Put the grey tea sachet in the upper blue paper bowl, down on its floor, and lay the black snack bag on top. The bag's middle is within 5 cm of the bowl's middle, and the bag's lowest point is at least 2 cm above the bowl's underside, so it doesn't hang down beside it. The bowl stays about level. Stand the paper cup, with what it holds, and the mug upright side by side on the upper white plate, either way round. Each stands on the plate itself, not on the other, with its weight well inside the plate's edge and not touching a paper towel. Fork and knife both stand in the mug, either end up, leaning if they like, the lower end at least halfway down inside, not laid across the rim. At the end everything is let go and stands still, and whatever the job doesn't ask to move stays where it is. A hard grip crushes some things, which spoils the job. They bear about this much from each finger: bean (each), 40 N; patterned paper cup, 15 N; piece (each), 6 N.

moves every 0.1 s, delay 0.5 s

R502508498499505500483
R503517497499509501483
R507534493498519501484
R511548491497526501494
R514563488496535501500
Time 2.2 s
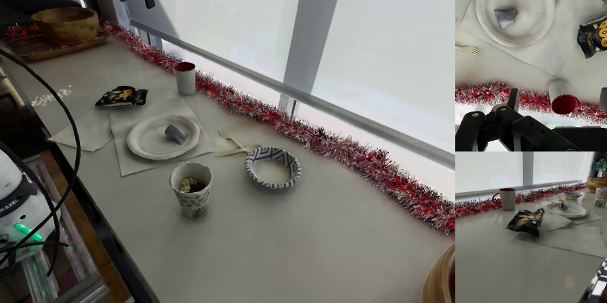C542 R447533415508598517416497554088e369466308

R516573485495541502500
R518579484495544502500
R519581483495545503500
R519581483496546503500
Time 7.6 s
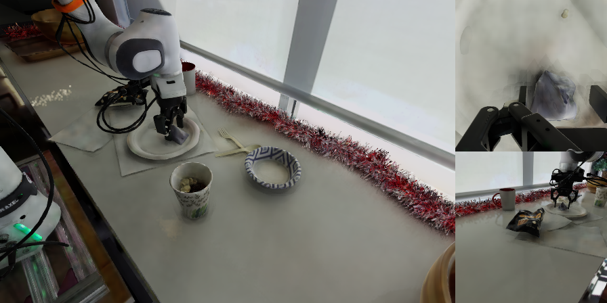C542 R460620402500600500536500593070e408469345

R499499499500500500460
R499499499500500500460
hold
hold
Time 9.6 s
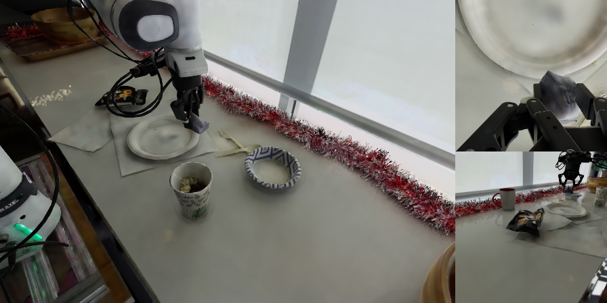C542 R480600389503600500538499593043e399465336

R577515468500498503490
R568515473501498503490
R554515482501498503490
R542515489501498503490
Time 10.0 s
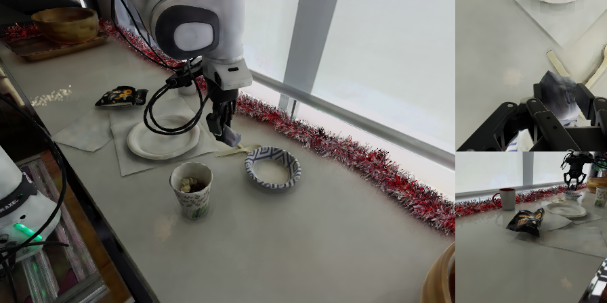C542 R503600375502600500538499592043e411468336

R528514496502498503490
R517513500502498503490
R511513501502498502490
R507512501502498502490
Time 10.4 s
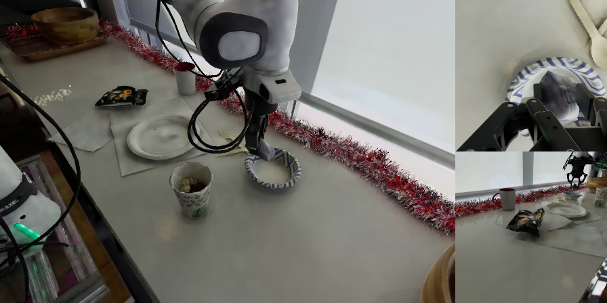C542 R523600364502600499538500593043e423473337

R506511500502499502490
R506511500502499502490
R506511500
R505508500
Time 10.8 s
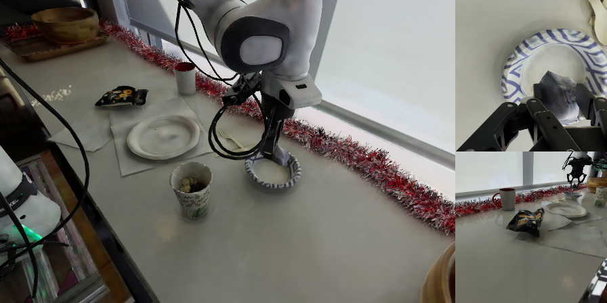C542 R530601362502600499538501593043e428477337

R503505501
R501501502
R499498502
R498497501
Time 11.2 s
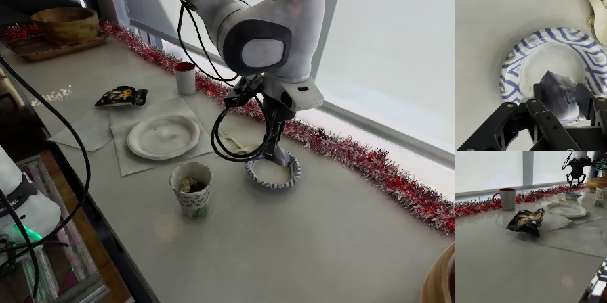C542 R531603362501600500537500593043e430478338

R498497500
R498498499
R498498499
R498498499
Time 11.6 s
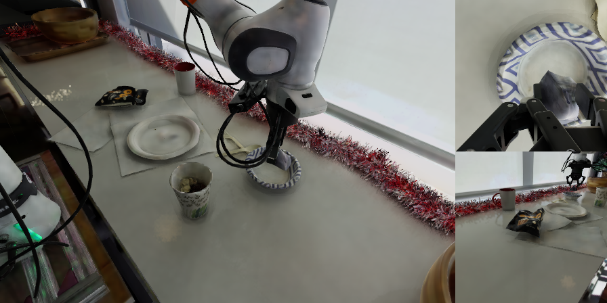C542 R532605362500600500536500593043e432479338

R497498500
R497498500
R497498500
R498510500
R499522501
R499534501
R502544501
R505544502
R507540502
R507528502
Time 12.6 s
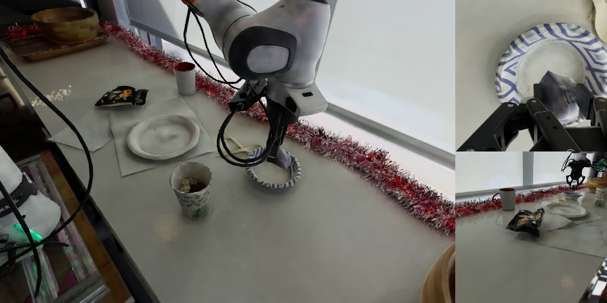C542 R532605362500600500536500593043e432479338

R508517502
R508509503
R508506503
R508506503
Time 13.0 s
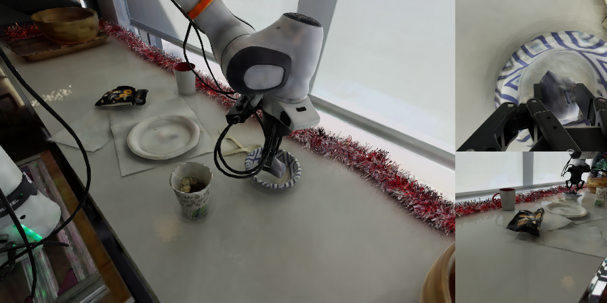C542 R530613362498600500537501593043e435482339

R508506503
R506506502
R504506501
R502505501
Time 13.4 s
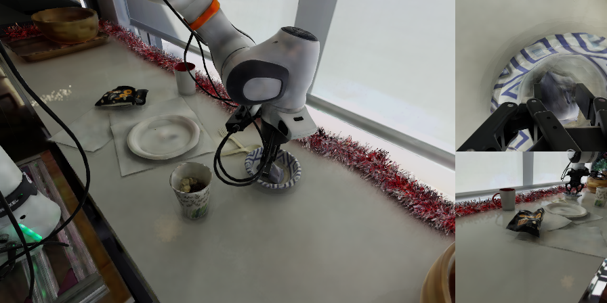C542 R530618362497600500537501593043e437484339

R502502501
hold
R501498501
hold
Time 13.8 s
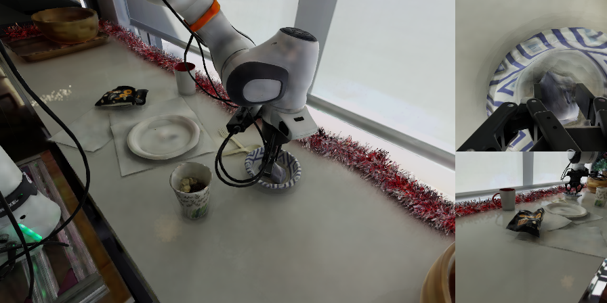C542 R531618362500600500537500593043e437484339

hold
hold
hold
R500500498
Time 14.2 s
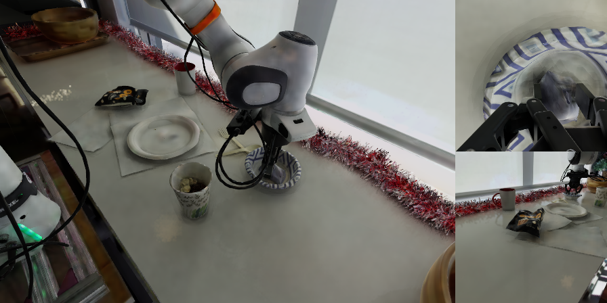C542 R532619362500600500537500593043e438485340

hold
hold
hold
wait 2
R499497500500500501540
